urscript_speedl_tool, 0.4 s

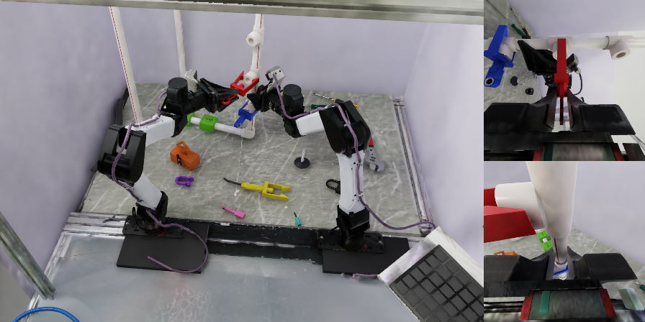R 31 952 1190, -67 -5 74, 74 2 67, 25. L -33 862 1077, 81 2 59, 4 -100 -3, 20. Camera 1165, -1 74 68, 100 1 0

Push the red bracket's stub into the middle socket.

speedl(in_tool([0.000, 0.000, 0.000, 0.00, 0.00, 0.00]), a=5) # right
rq_move(255) # right
speedl(in_tool([0.002, 0.001, 0.009, 0.01, 0.00, 0.00]), a=5) # left
rq_move(255) # left
